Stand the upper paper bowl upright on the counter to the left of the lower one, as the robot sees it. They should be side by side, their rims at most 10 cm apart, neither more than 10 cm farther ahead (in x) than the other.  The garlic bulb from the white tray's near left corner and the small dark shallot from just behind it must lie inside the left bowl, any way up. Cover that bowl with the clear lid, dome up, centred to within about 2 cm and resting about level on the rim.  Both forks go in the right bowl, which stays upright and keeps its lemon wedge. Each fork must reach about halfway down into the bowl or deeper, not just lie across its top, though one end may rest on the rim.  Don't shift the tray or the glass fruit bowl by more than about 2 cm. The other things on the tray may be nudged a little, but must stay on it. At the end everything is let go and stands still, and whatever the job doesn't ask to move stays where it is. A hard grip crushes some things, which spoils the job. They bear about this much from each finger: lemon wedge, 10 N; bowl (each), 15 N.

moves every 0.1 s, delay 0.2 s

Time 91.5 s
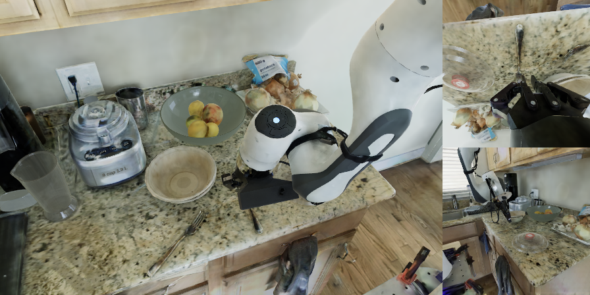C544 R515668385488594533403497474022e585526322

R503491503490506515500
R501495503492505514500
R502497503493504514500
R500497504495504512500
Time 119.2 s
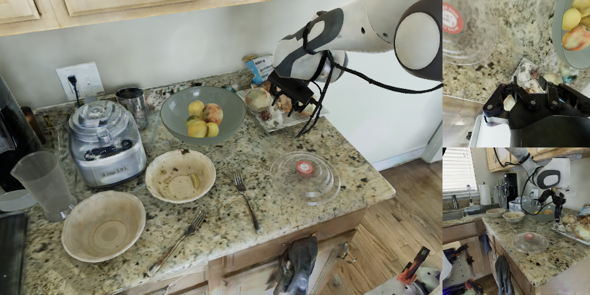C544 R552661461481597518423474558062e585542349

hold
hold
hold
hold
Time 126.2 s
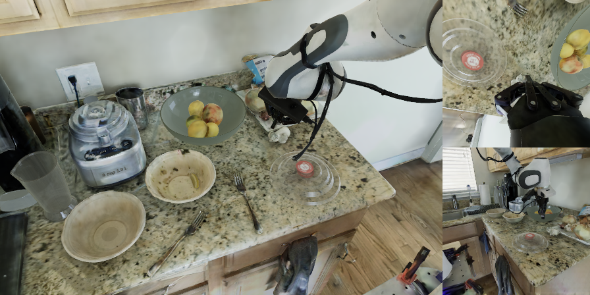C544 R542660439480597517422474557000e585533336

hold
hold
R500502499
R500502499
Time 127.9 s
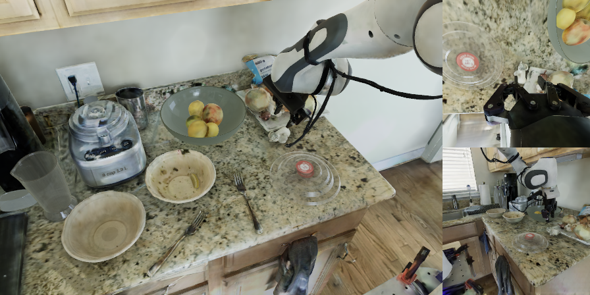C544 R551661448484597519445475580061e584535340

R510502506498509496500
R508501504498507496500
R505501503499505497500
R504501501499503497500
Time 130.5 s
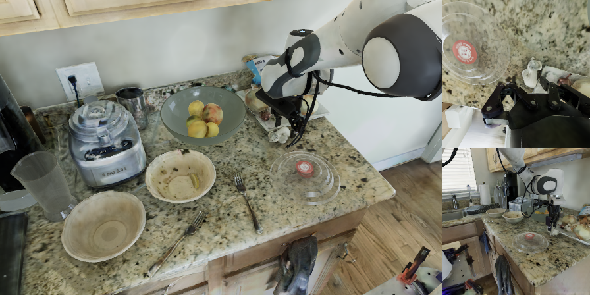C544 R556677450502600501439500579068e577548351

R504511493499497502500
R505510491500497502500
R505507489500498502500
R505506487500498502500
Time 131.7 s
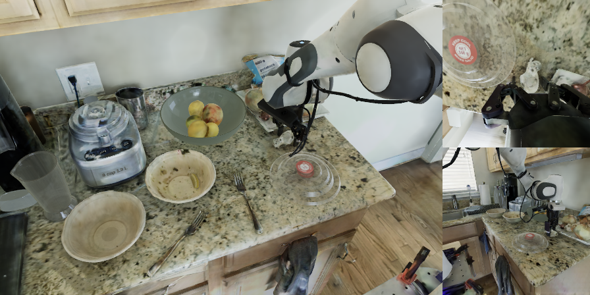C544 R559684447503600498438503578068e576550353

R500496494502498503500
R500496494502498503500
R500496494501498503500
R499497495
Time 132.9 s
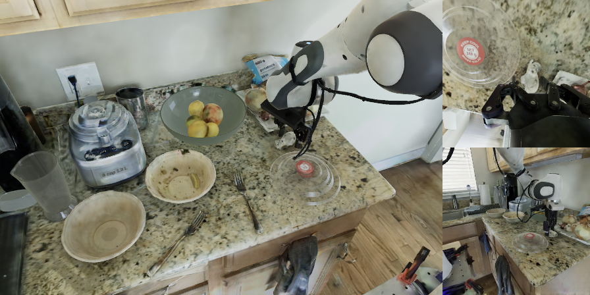C544 R559682444500600500436501577068e578547351

R500502502
R500502502
R500502502
R500502502
R500502502
R500501502
R500501502
R500500502
R500500502
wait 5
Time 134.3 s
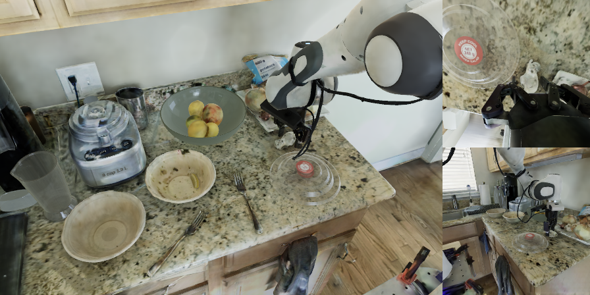C544 R559683445500600500436500577068e578547351

hold
R501503500500498500500
R500506501500496500500
R500508502500495500500
R500510503500494500500
R499509503500495500500
R499507502500496500500
R499505501
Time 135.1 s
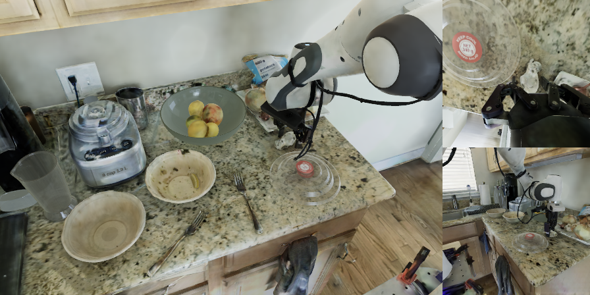C544 R559684445501600500433501575068e577548352

R499503500
R499502500
R499502500501499500460
R499501500501499500460
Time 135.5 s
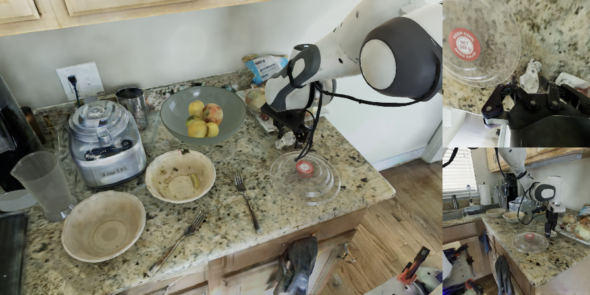C544 R559685446501600499432501573068e577549353

R500501499500499500460
R500501499500499500460
R501500499500500500460
R501500499500500500460
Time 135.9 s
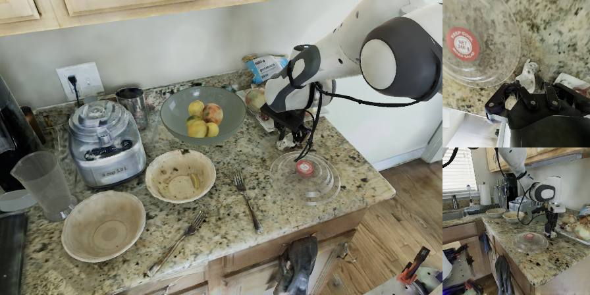C544 R559686446501600500431500573051e577549353

R501500499500500500460
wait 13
R501487498
R501475498
R502459490
R503446482
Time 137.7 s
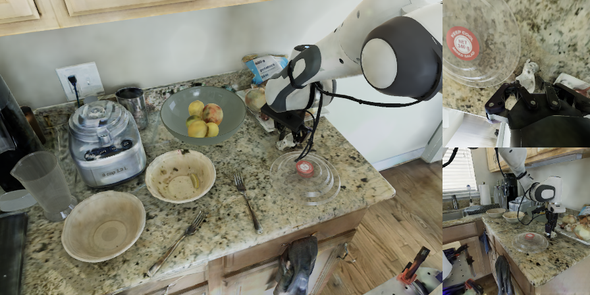C544 R559685446500600500431500572051e578549352

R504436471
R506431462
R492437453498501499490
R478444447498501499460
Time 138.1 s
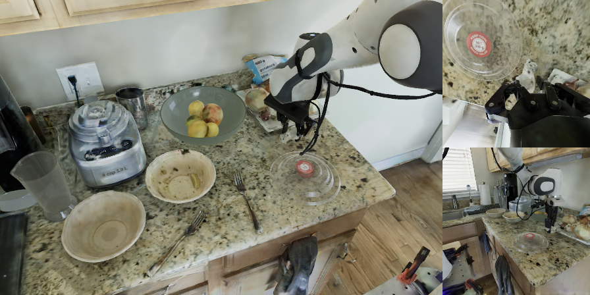C544 R560674444500600502430499571050e581542347

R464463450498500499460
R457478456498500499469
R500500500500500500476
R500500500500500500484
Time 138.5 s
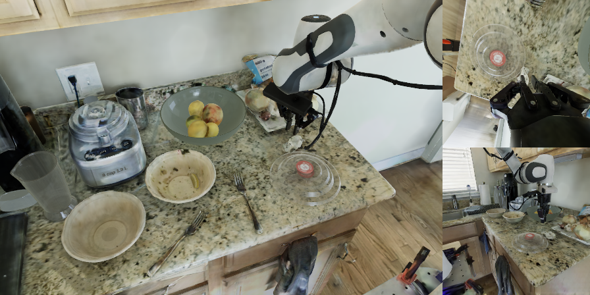C544 R555660432500600502428499569020e584532335

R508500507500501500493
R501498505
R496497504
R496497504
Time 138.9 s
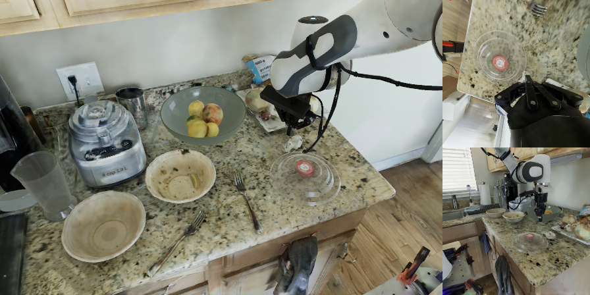C544 R554660430500600501427499569000e584531333

R496497504
R500502509500502500517
R503506515499503499517
R507510521498504499531
R509514524497505498523
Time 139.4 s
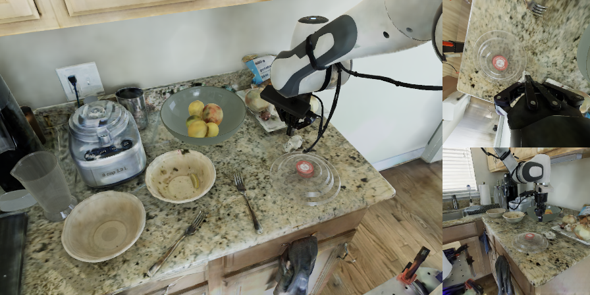C544 R554660430501600501428499569008e584531333

R506512520496504499514
R505511518496505499523
R504509517495505500517
R504508515495505500514
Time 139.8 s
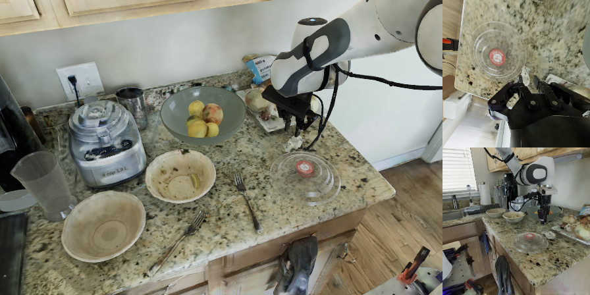C544 R557663435503600501429501571036e583534337

R502505513496504500506
R501505511496504500516
R500505510496504500516
R501505509496504500514
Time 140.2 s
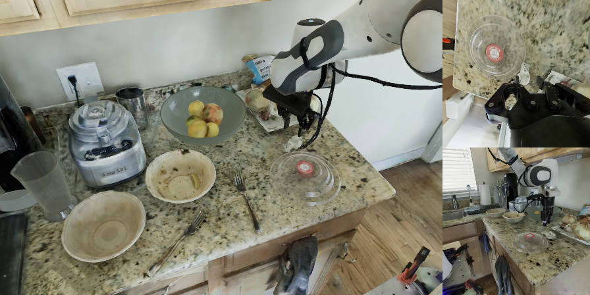C544 R559665438504600499431503572053e582537341

R502505510496504500505
R502505510496504500500
R501503508496504501500
R499502506497504501500
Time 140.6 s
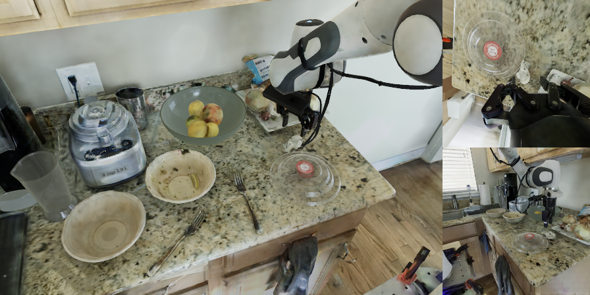C544 R560667440505600498431505573068e581538343

R498501504497503501500
R497500503497503501500
R497499502497503501500
R497499502497503501500
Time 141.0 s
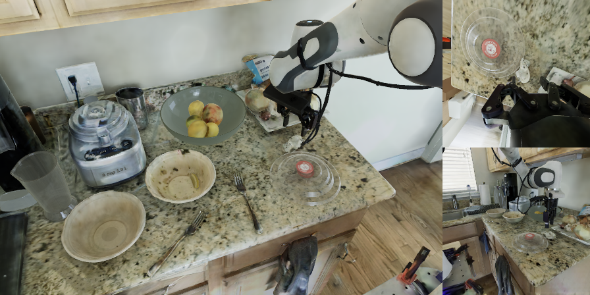C544 R561668442505600498432505573068e581540344

R497499502498502501500
R498500502
hold
hold
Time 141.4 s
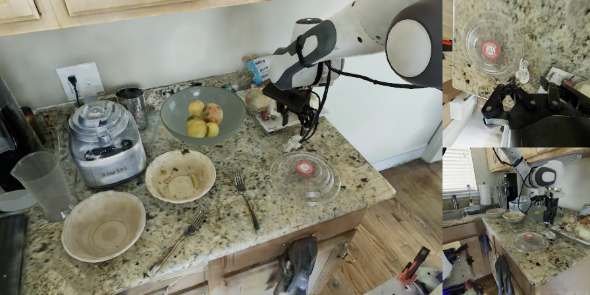C544 R560667442504600495433506574068e580540345

hold
hold
hold
hold
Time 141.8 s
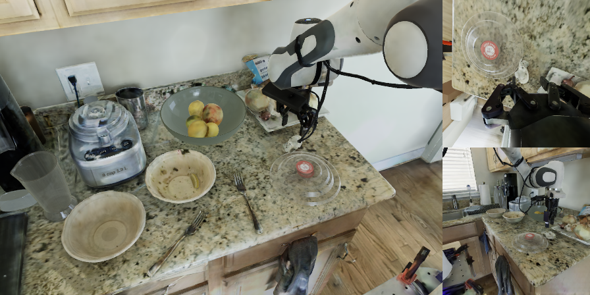C544 R560668442504600495434507575068e580541345

R502510500500502499505
R504521500500503499505
R504530500500503499505
R504534502501503499500
R503531504502502499500
R501526505503502500500
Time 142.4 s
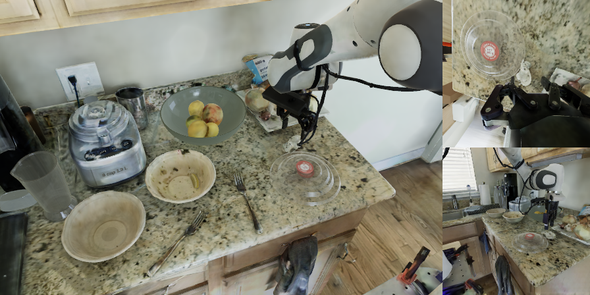C544 R561672441505600493435509576074e579543347

R500520506503501500500
R499515506503501501500
R499512505
R498511505
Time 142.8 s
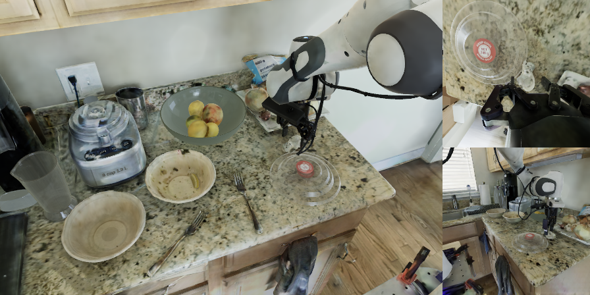C544 R562680441506600493436509576074e578546350

R498511505
R498512505
R498511505
R497508505
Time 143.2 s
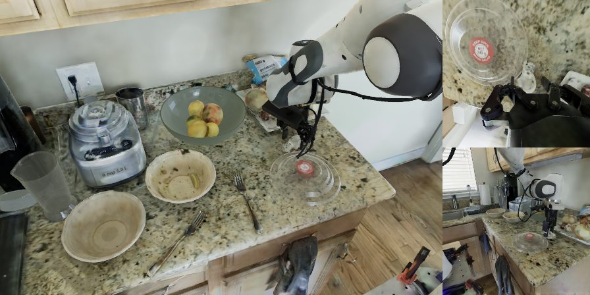C544 R562683441506600493437509577074e577547351

R497505505
R496503505
R496502505
R497502503502500501460
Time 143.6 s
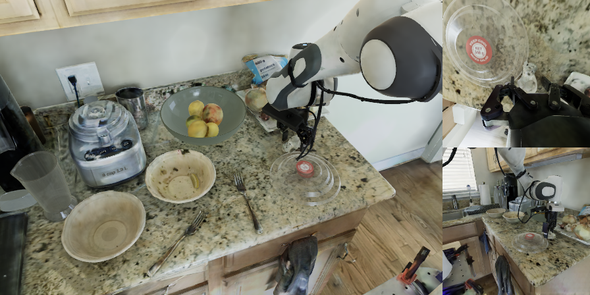C544 R563684441506600493437509577074e577548351

R498502501501500500460
R500502500500500500460
R500501499500500500460
R500500499500500500460
